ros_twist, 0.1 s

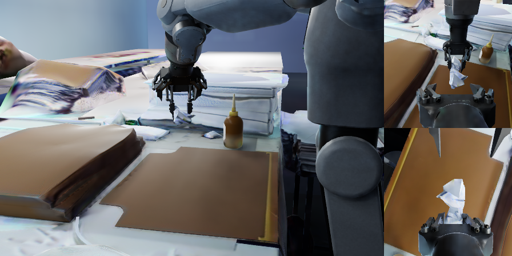R 437 22 156, -5 11 -99, 91 42 0, 37. L 406 131 236, 31 -68 -66, -91 -41 0, 81. Camera 101 989 398, 29 -92 -25, -95 -30 -1

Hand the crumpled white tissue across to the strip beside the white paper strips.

right_twist: {linear: {x: -0.004, y: -0.013, z: 0.032}, angular: {x: 0.05, y: 0.05, z: -0.14}}
right_gripper: {position: 0.029}
left_twist: {linear: {x: 0.000, y: -0.047, z: 0.007}, angular: {x: 0.06, y: 0.03, z: -0.09}}
left_gripper: {position: 0.082}
